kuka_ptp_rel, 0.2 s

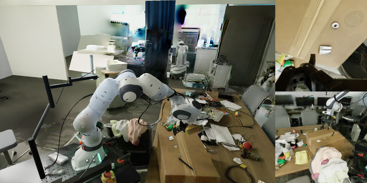R joints -45 34 24 -103 11 129 -115, 607 -184 398, 5 37 -93, -99 11 -1, 80. Camera -205 -900 1215, 48 78 -41, 85 -52 0

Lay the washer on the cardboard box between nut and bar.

PTP_REL {A1 0.39, A2 0.03, A3 -0.35, A4 0.08, A5 -0.10, A6 -0.02, A7 0.28}
GRIP(80.1)
